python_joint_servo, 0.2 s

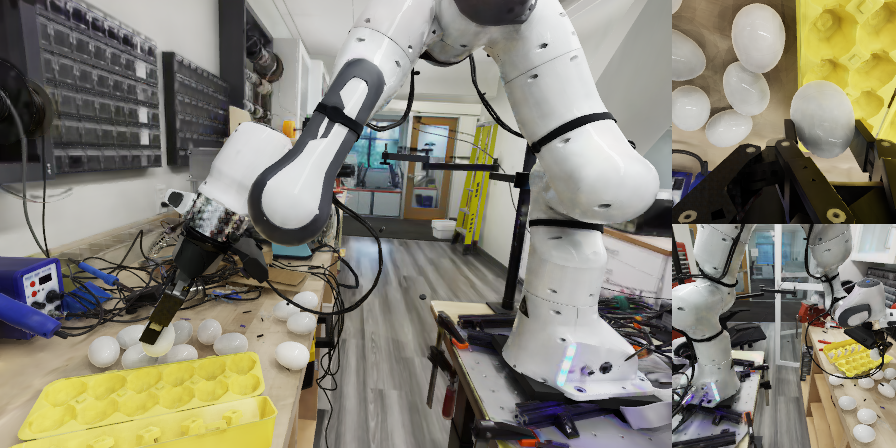R joints -11 26 20 -127 -1 181 -14, 654 125 109, 45 19 -87, -34 94 3, 43. Camera 368 566 383, 5 -98 -21, -100 -6 5
arm.servo_j([-0.190, 0.456, 0.356, -2.216, -0.012, 3.160, -0.239])
arm.gripper.move(0.043)

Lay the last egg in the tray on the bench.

arm.servo_j([-0.234, 0.288, 0.320, -2.204, 0.006, 2.611, -0.133])
arm.gripper.move(0.013)
